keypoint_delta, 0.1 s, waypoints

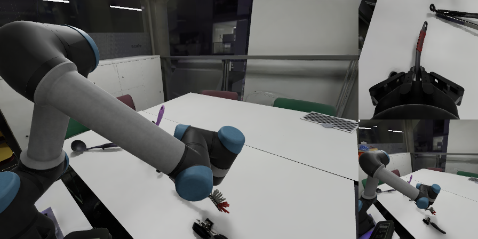R 53 518 462, -27 94 19, 52 -3 86, 13. Camera 587, -3 41 91, 100 6 0

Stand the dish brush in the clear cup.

R426425564567513496544510476
